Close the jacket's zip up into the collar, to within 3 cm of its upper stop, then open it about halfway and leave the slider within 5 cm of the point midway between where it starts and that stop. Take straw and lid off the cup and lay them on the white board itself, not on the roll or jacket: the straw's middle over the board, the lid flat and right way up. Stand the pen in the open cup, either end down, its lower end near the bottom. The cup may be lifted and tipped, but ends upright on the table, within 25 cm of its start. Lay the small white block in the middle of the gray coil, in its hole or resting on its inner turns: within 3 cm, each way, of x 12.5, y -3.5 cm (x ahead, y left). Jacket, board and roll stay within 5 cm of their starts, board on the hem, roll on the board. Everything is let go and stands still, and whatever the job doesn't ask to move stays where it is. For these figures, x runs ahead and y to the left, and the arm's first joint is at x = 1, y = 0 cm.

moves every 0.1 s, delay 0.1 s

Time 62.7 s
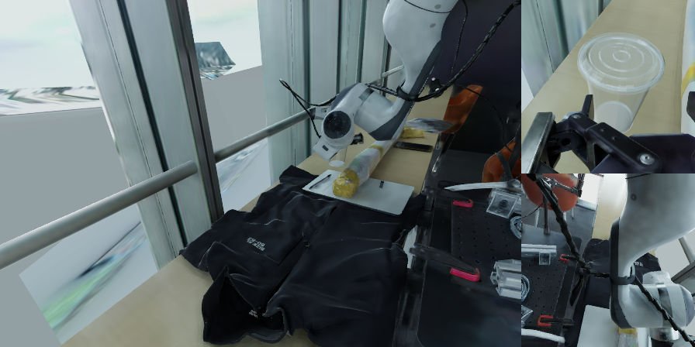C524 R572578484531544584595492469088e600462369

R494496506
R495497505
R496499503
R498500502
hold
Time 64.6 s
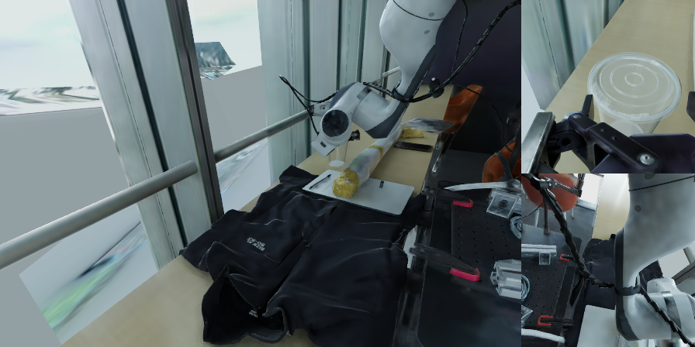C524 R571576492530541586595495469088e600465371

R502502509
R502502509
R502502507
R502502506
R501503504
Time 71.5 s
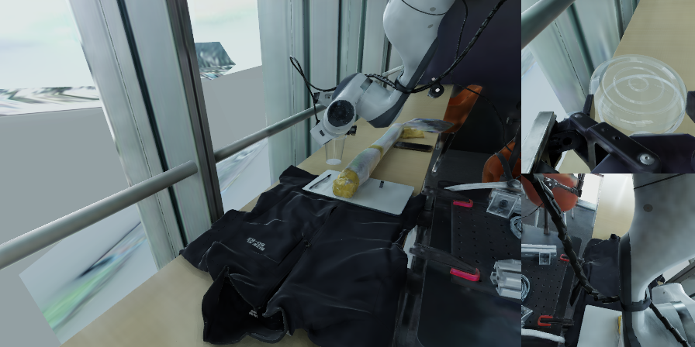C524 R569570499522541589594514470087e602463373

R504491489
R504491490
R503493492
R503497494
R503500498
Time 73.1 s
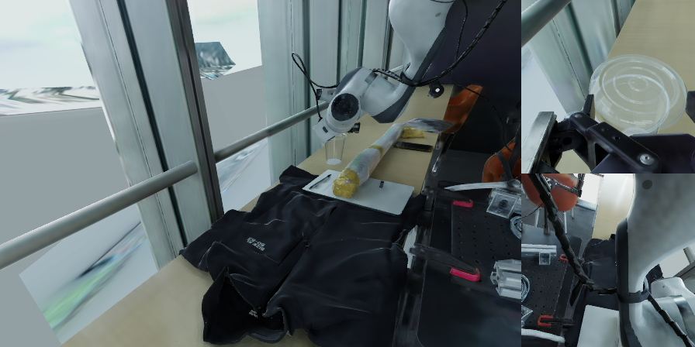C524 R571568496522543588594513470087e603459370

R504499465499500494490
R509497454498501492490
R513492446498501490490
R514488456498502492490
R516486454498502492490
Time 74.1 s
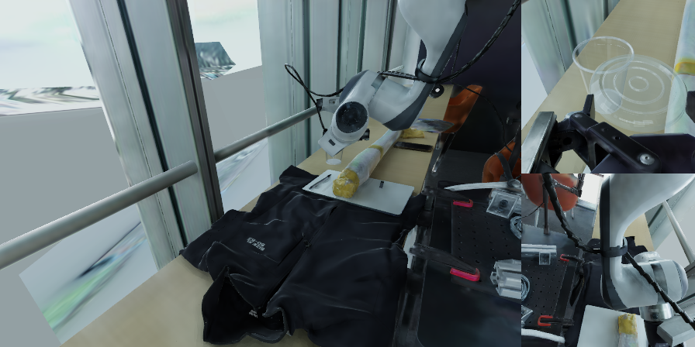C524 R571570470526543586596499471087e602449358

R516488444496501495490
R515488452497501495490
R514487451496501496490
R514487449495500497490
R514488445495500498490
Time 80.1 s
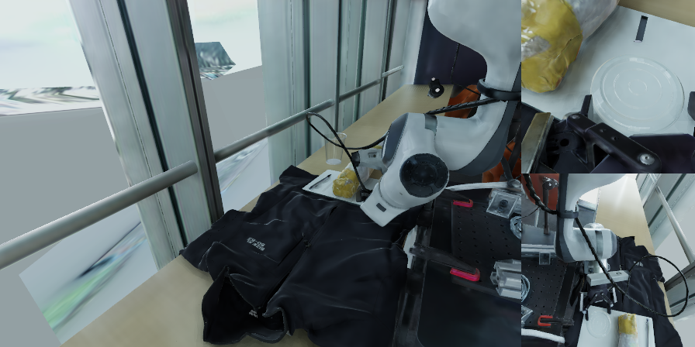C524 R581598411523561576597494476090e600445346

R497475485
R498465483
R496449484500502501500
R494437486499503502500
R484445497497507503488
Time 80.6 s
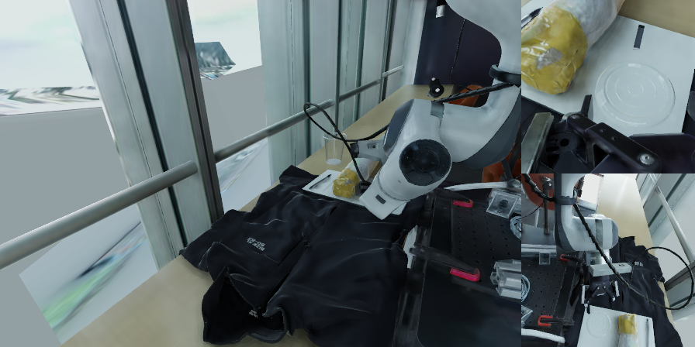C524 R578587407524561576596494474090e605439344

R476457507495510505488
R473472514494512505490
R469486522493514505489
R463496528493515506489
R462501528493514506492
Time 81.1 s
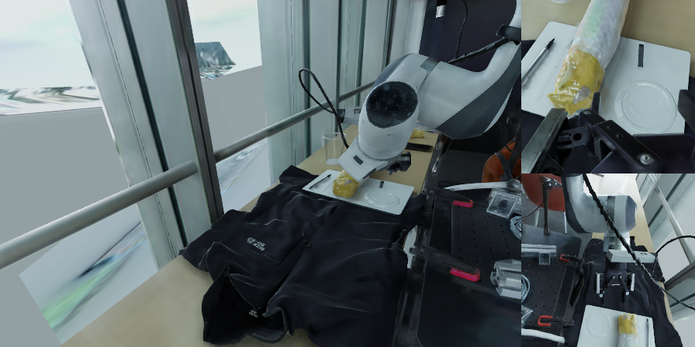C524 R570572411531567567592497460066e613432343

R458505529493514506490
R456509530493515506490
R456510529493514505491
R455512531494514505490
R454513532494514505490
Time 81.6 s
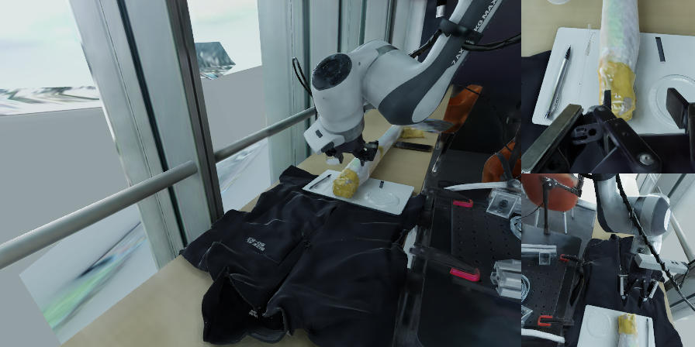C524 R559570420536575555584500446056e611435348

R455514531494514504490
R456523531495512503492
R457533530496511503495
R459540529497509502500
R468536521498506501500
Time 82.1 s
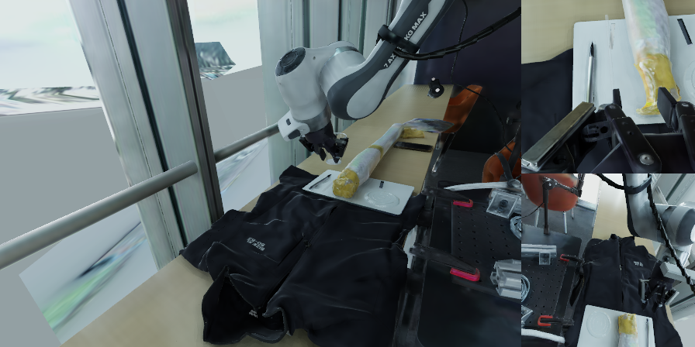C524 R545572430539582543574500433041e604445355

R473537518499504500500
R478536514
R480534513
R482532511
R484529510
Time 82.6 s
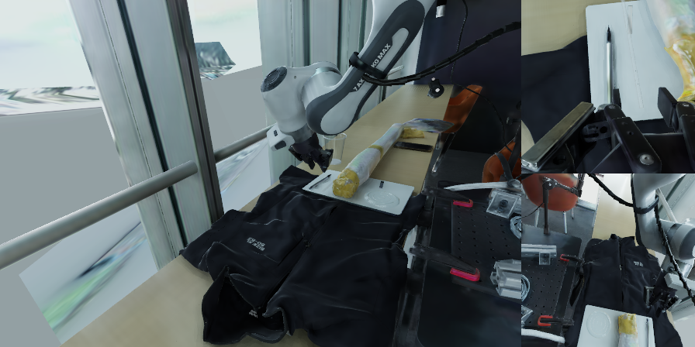C524 R540581434539582541573500431041e598455360

R487524509
R488522508
R489520507
R490520506
R490520505
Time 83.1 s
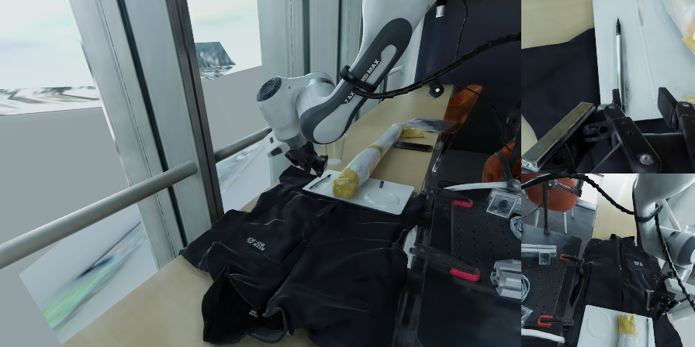C524 R537586437539582541572500431041e596461361

R490521505
R491518504
R493516504
R494514503
R494512502
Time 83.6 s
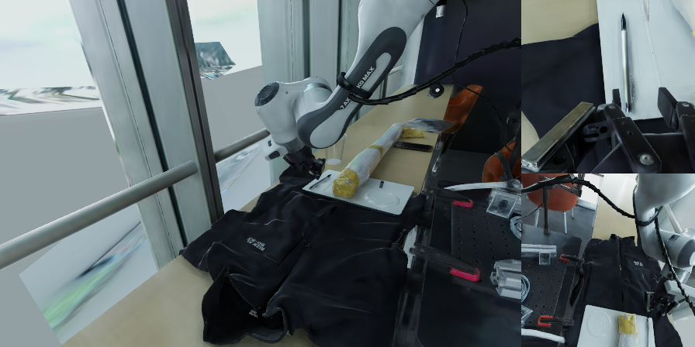C524 R536588438539582541572500431041e594464362

R495512502
R495512501
R495511501
R496509502
R497505502
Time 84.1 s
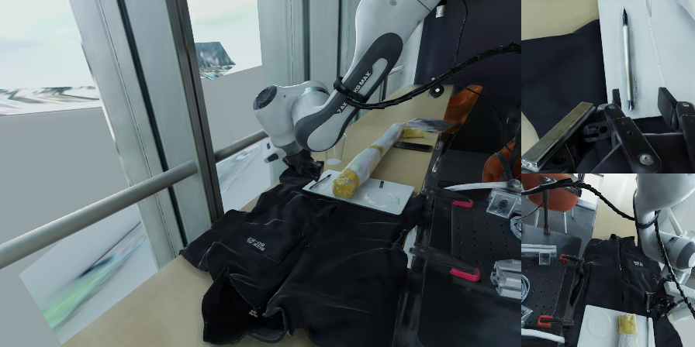C524 R535591438540582541572499431041e594466363

R499501501
R500498500
R501496500
R501497499
R502497499
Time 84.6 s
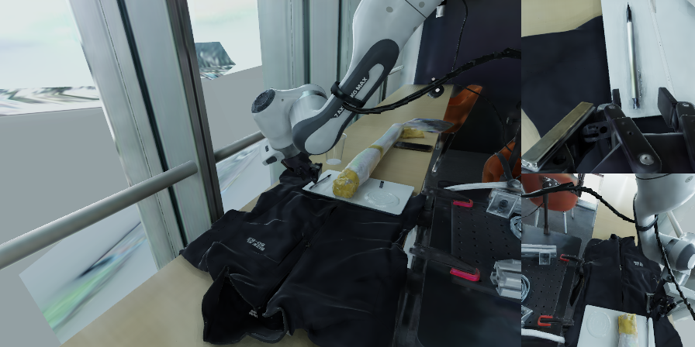C524 R534591438540582541572500430041e593468363

R502498499
R502498499
R502498499
R502498499
R502498499
R504503500
R506509502
R508515503500499500493
R509520505500499500493
R507523507500499501492
R505524509
R502520508501498502500
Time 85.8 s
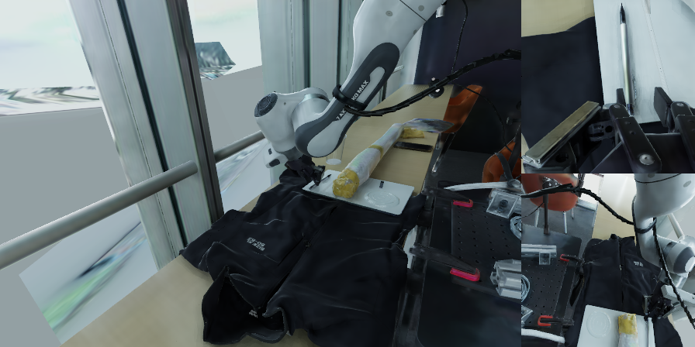C524 R537595439542582540571498430031e593469364

R499515507501498502500
R497511506502498502469
R495508506502498502469
R495507506502498502473
R496508505502498502482
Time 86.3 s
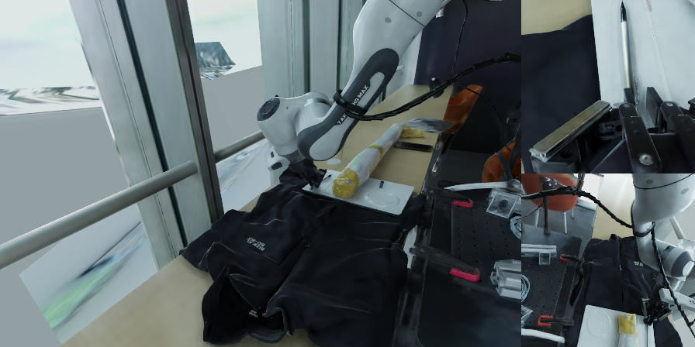C524 R538597439541582539571498430010e593470364

R497508504502498501491
R498509503
R498509502
R499509501
R499509501
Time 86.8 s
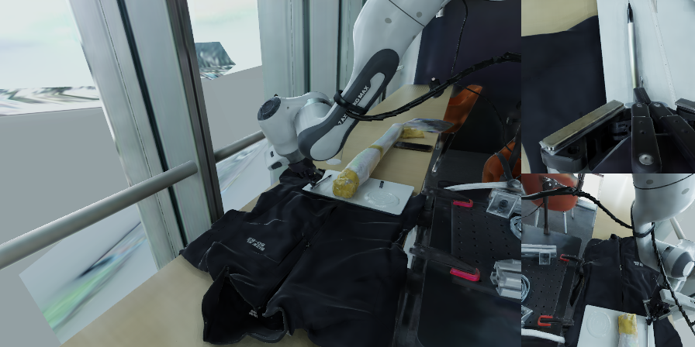C524 R537597440540582541572499431000e593470364

R499508501
R499508501
R499508501
R499508501
R498500500
R498491499
R497476498
R497462497
R498456497
R500455495
R505464493
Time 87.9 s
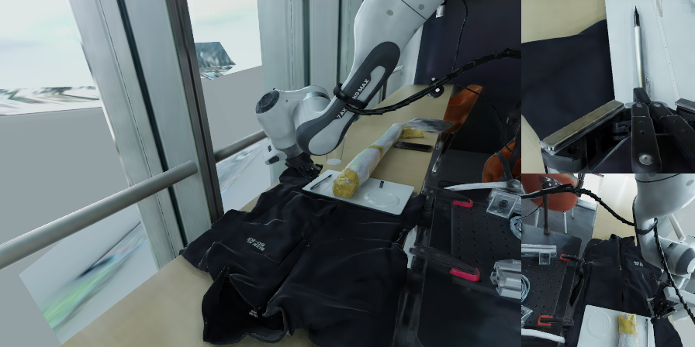C524 R534590441538582542573502431000e594467364

R508475492
R510483491499501497500
R510487491499501497500
R509487492499501497500
R508486493
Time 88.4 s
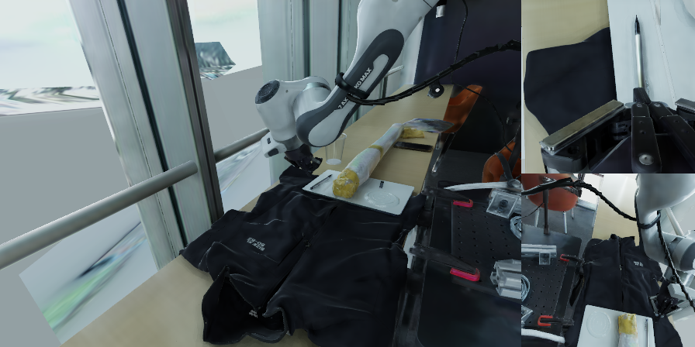C524 R535587441538582542573502432000e595464363

R506486494
R504489495
R502494496
R501499498
R501503499
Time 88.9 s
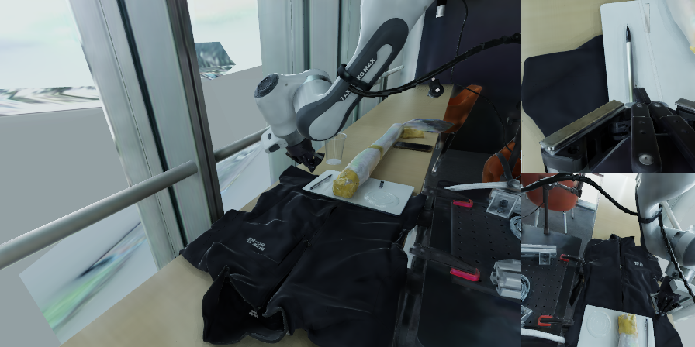C524 R536583440540582542573500431000e596461362

R500504500
R499504501
R498503501
R497502502
R497502502
R497502502
R497502502
R497502502
R499512502500500501515
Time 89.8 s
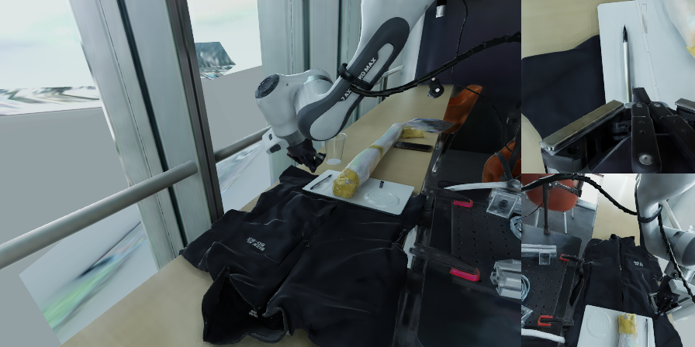C524 R537583439540582542573499431000e596461362

R500522502500500501515
R500529502500500501524
R500532503500500501515
R498527505501500502511
R497522507502501502507
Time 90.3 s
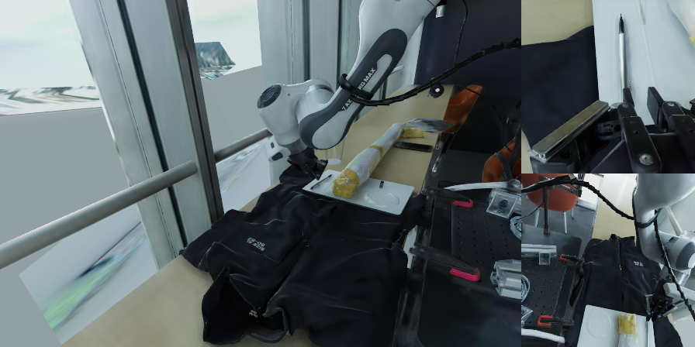C524 R539591438541582540573497432028e595464363

R496517508502501502500
R496514508502501502500
R496511508502500502500
R496511508502500502500
R496511507503500502500
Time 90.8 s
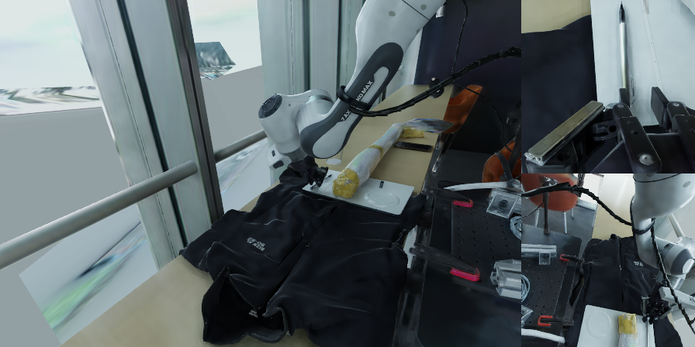C524 R539596438541582540573497432028e594468364

R496512507503501502500
R496511508503501502500
R496508508503500502500
R497507507503500502500
R497505507503500502500
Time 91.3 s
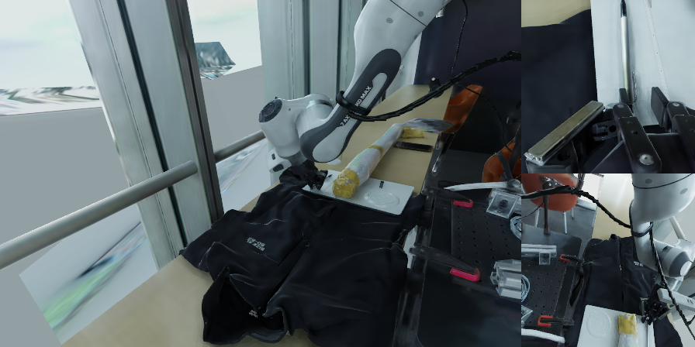C524 R538598438541582540573497431028e593469364

R497503508503500502500
R497502508503500502500
R498502507
R498501505
R499501503
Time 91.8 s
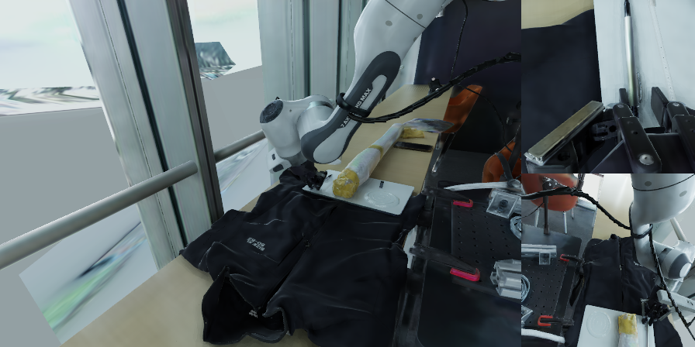C524 R538599440539582541572499431028e593470365

hold
hold
hold
hold
R500501499500500500472
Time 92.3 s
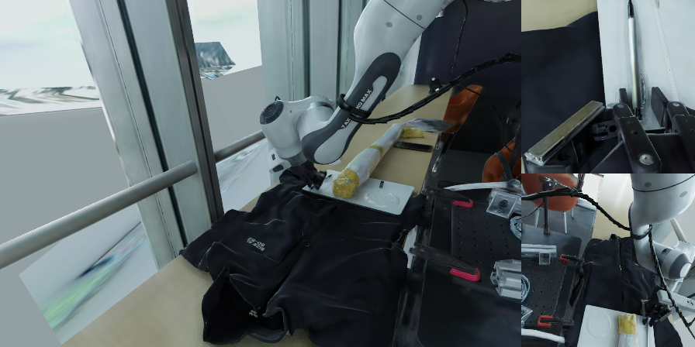C524 R538599440539582542573500431028e593470365

R500501499500500500472
R500501499500500500475
R500501499500500500485
R500501499499500499491
R500501499499500499492
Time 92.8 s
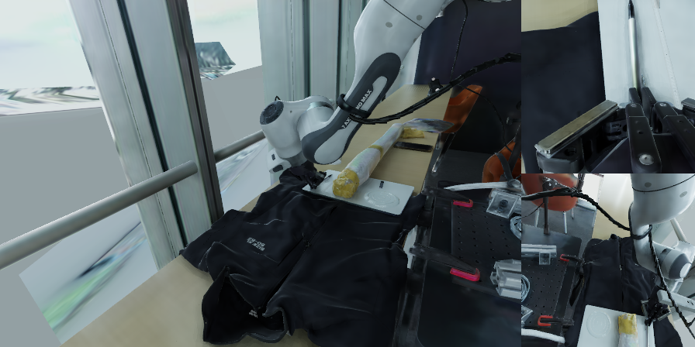C524 R538599440539582542573500431009e593470365

R500501499499500499492
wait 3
R501501498
R501501498
R501501498
R501501498
R501501498
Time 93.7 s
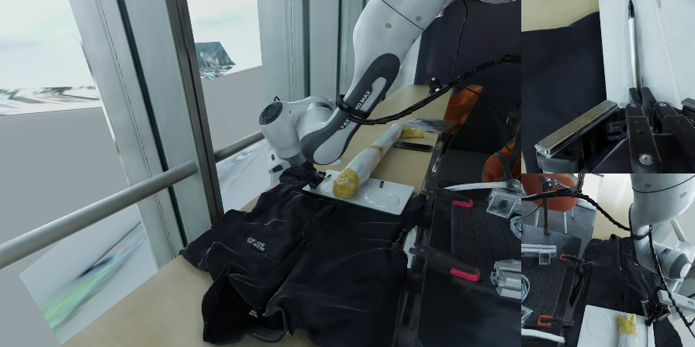C524 R537599440539582542573500432009e593471365

R501501498
R501501498
R501501498
R501501498
R501501498
R501501498
R501501498
R501501498
R501501498
R501492498
R500483497
R500468496
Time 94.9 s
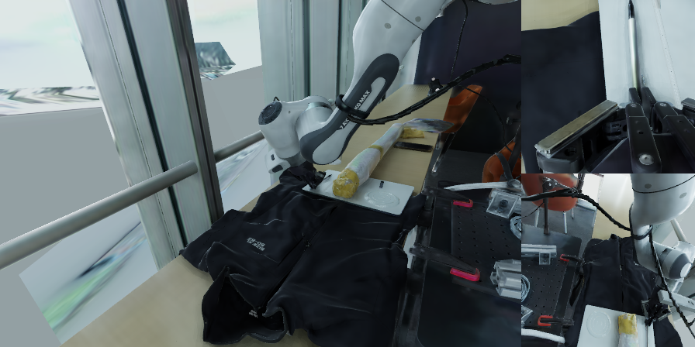C524 R537599440540582541573499432009e593471365

R499454496
R499449498
R501448499
R504458499
R507469499
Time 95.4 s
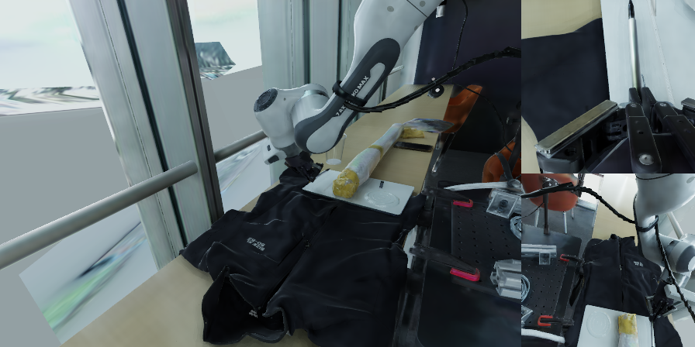C524 R535590439540582540573499431009e594467364

R508478499
R508482499
R507482500
R506482500
R504485501
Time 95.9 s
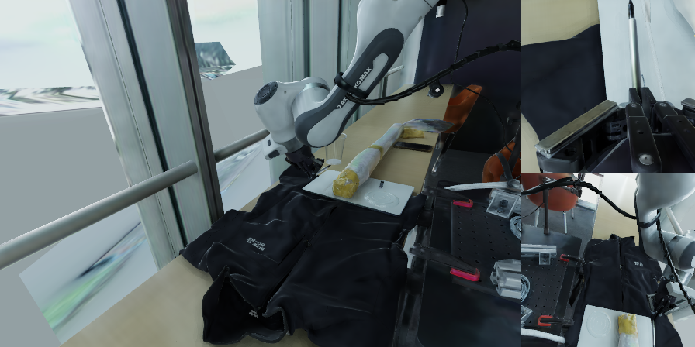C524 R536587438540582540572498431009e595464363

R503490502
R502496502
R501500503
R500503504
R499503504
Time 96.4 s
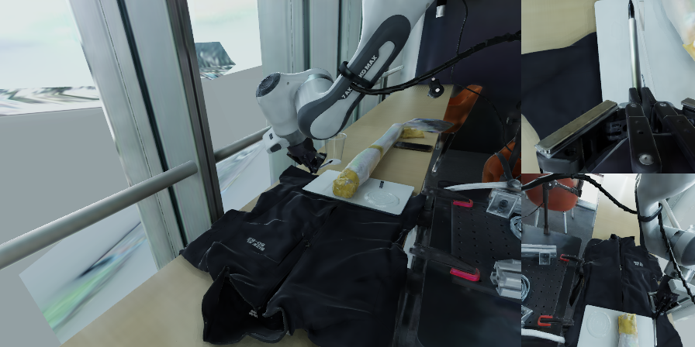C524 R538583438540582540573498431009e596460362

R497503504
R497503503
R497503502
R496503502
R496503502
R496503502
R496502502
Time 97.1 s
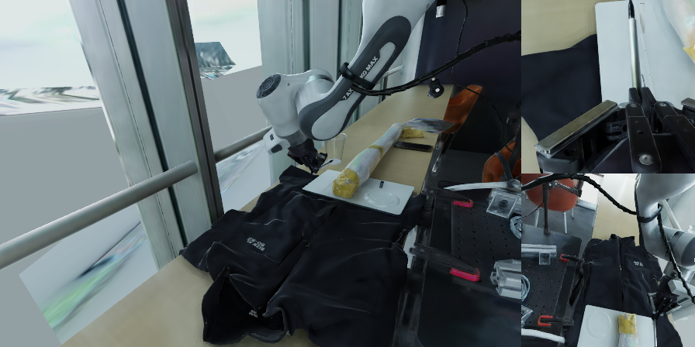C524 R538584438540582541573498432009e596460362

R496501502
R496501502
R497501501
hold
hold
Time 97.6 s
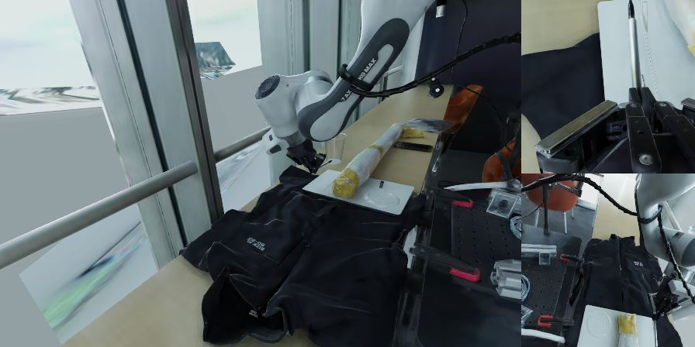C524 R537584439540582541573499432009e596461362

hold
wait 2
R502496502502503503492
R503492505504506505492
R506486509507512508492
R510479513509516510492
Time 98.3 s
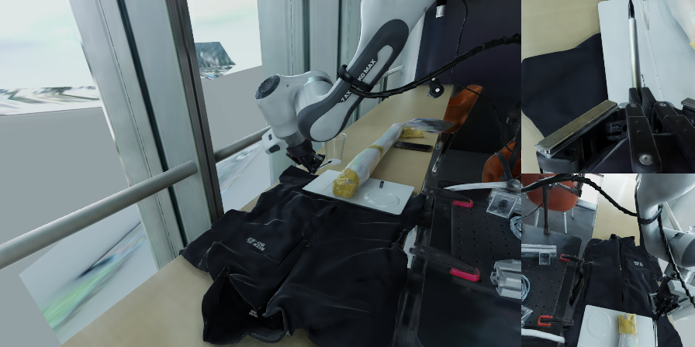C524 R536584440539582542570503429009e596461363

R512473515510518512492
R514470514510520513492
R516469512510521513492
R518470509510521514492
R519471507510521514492
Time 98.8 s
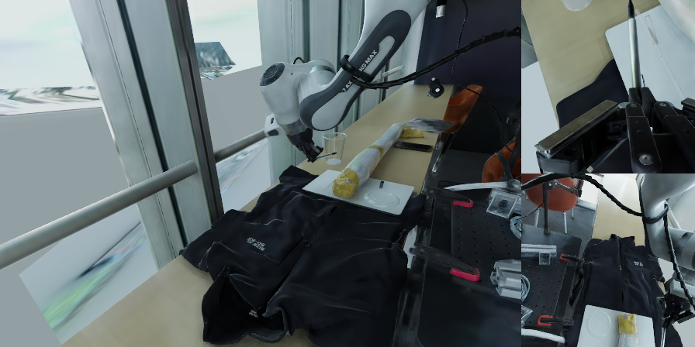C524 R538576449536582545547526416009e598458363

R519472506510522514492
R520472505510522514492
R519472504510522514492
R519472504509522514492
R519472504509522514492
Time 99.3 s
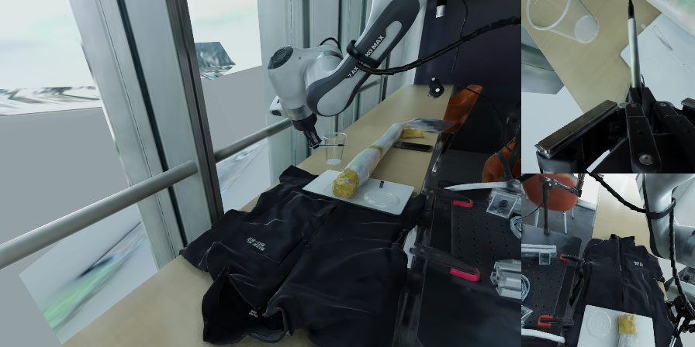C524 R542567456534581548517545412009e601453362

R518473505509522515492
R518474505509522515492
R518475505509522515492
R518476505509521516492
R518477506509521516492
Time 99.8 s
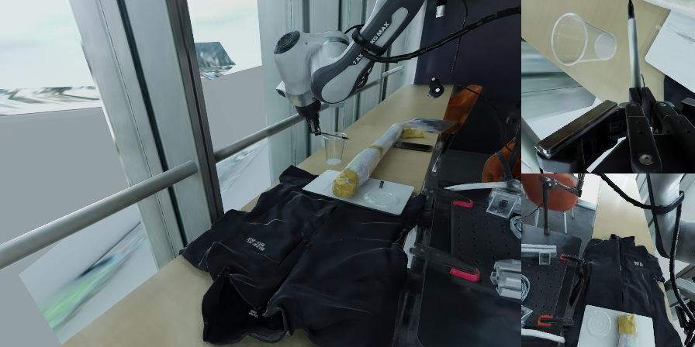C524 R545558463533579552485559420009e603449361

R518478507509521516492
R518479508509521517492
R517480509509520517492
R517481510509520517492
R517482511509519517492
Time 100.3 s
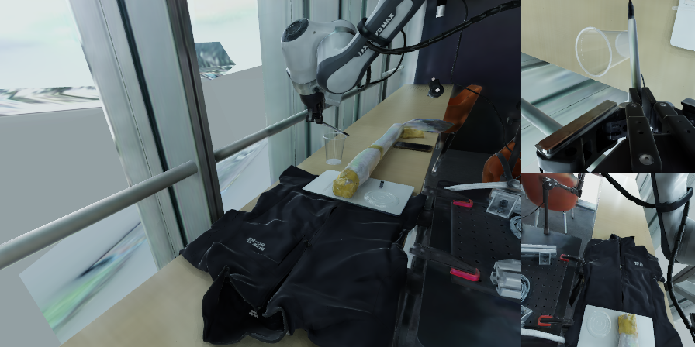C524 R548550471530577556454563438009e605447360

R516483512509519518492
R516484513510519518492
R516484515510518518492
R516485516511518518492
R515486517511518518492
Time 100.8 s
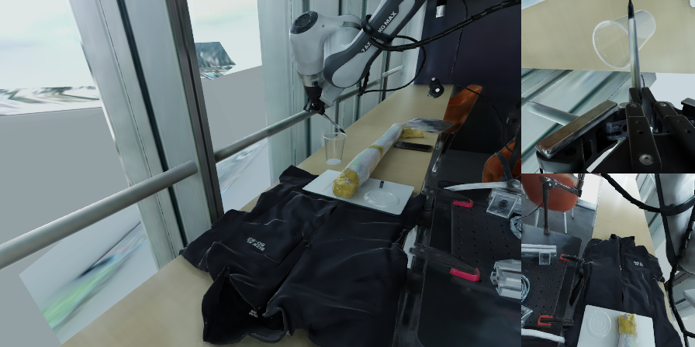C524 R551545481526575561428557461009e606446360

R515487518511517518492
R514488519511516517492
R513490518510515515492
R511494514508512512492
R509495512507510510492
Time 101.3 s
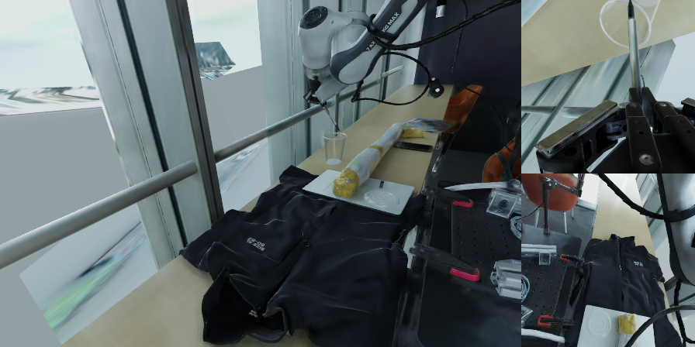C524 R555540489523571566411543484009e606446361

R507495511507509508492
R507495510506508506492
R506495510505506505492
R504495509505505505492
R504495510505505505492
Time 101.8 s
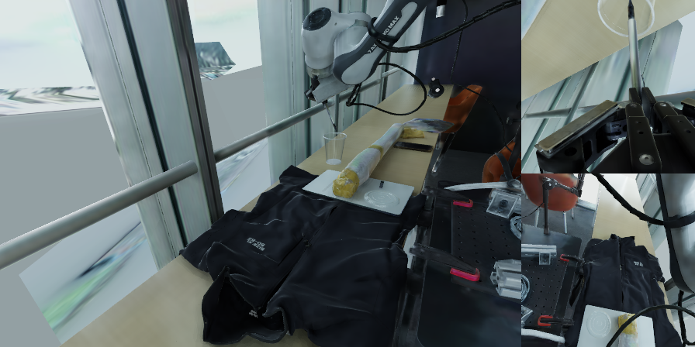C524 R556539492522569568406535495009e606447361

R505495510505505504492
R505495509504505503492
R504496506503503501492
R503497504
R502497502
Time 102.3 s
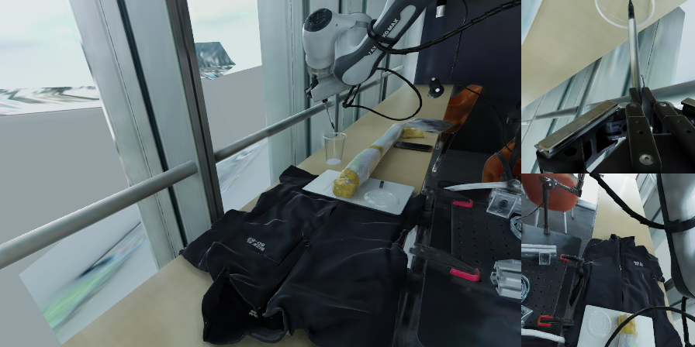C524 R557538495522568570405530501009e605448361

R503497502
R503497502
R503498501
R502499501
hold
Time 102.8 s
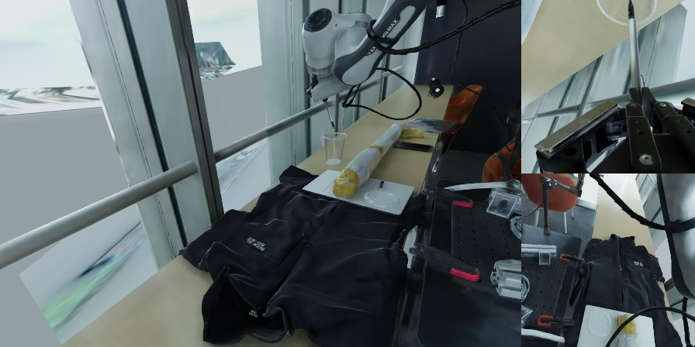C524 R557537495523567571405530502009e605448361

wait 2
R504503509
R507507518
R511516528
R512524535
R509537529
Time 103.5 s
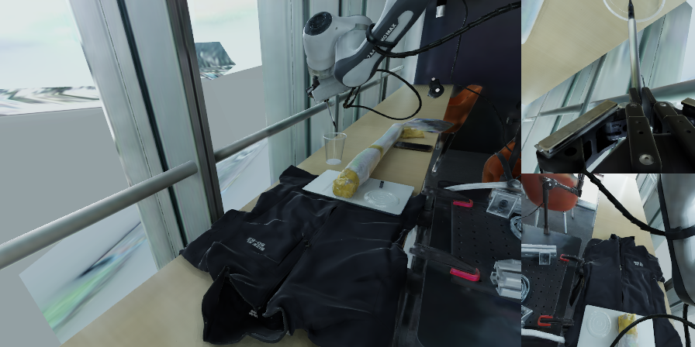C524 R560539499524566571405532503009e604450363

R503546520
R498540510498499502492
R494542504498499503492
R494543502498500503492
R496533503498500503492
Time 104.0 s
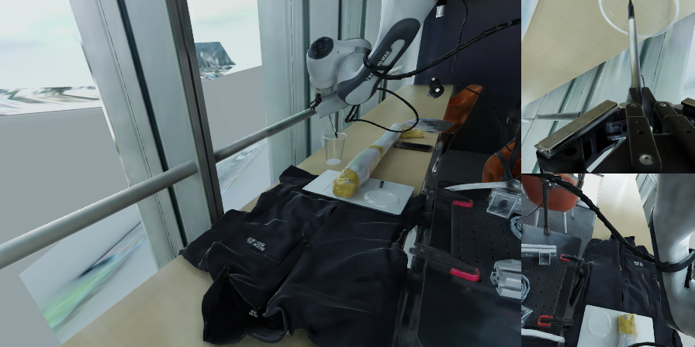C524 R563554504525565572406533502009e601460369

R498534504498500503492
R499532504498500503492
R499531504498500504492
R499525504498501504492
R499522504499501503492
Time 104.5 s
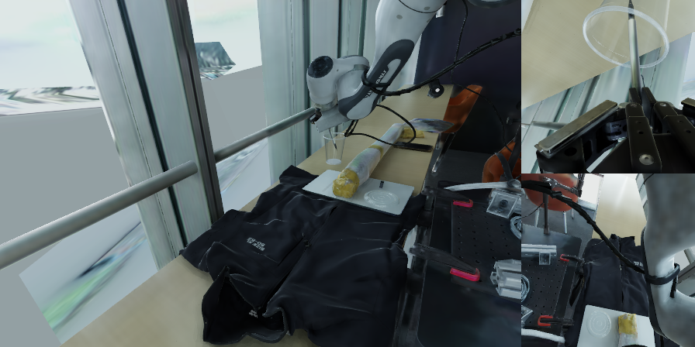C524 R563565504524566571406533502009e599466370

R499518504499501503492
R498517504499500503492
R499515504499500503492
R500511504499500503492
R501509505499500503492
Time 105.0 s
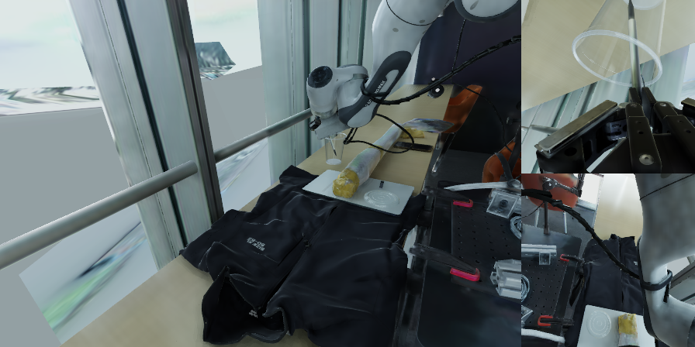C524 R562571504524566571406533502009e598470371

R501509505499500503492
R501510504499501503492
R501511504499501503492
R500509504
R500506504
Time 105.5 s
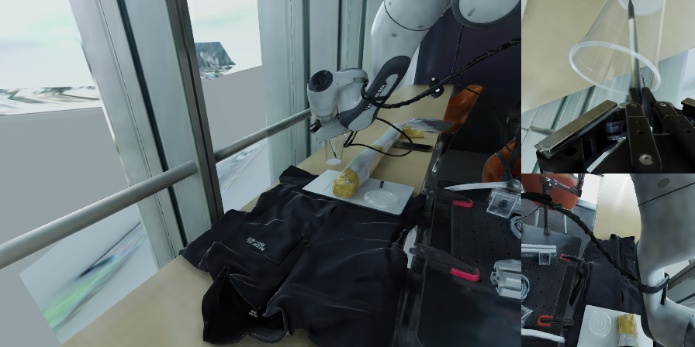C524 R563573504524566571405532502009e597472372

R500504504
R501502504
R501502504
R501502504
R501503503
R500503502
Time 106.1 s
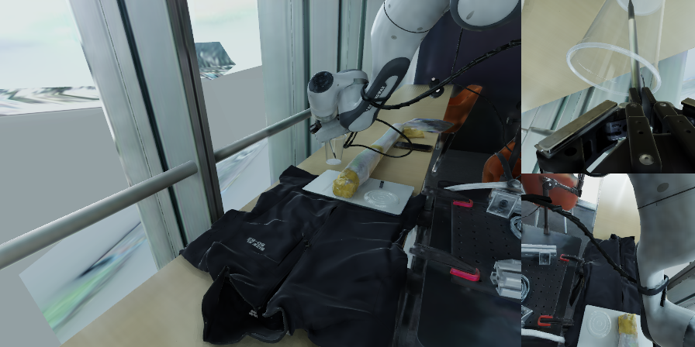C524 R563573505523566572405531503009e597472372

R499503500
R498503498
R498502498
R499501498
hold
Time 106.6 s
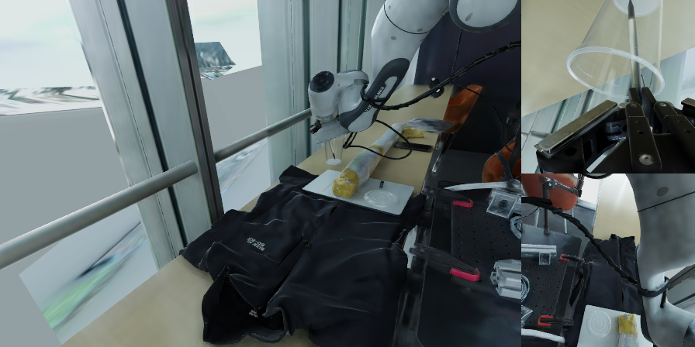C524 R563574505523567571404529503009e598473373

hold
hold
hold
R500499500499500499520
R500499499499500499520
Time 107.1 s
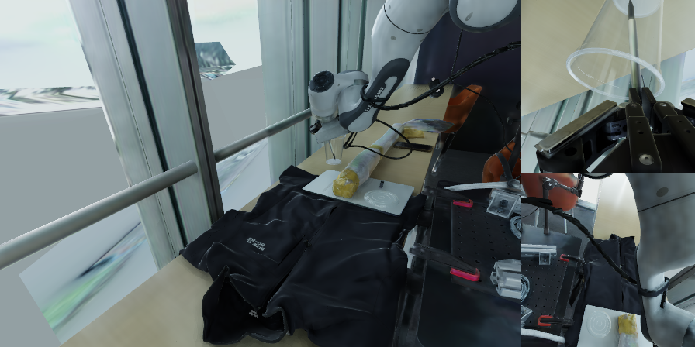C524 R563574505523567571405530502009e598473373

R500499499500500499519
R501499499500500499510
R501499499
R501499499
R501499499
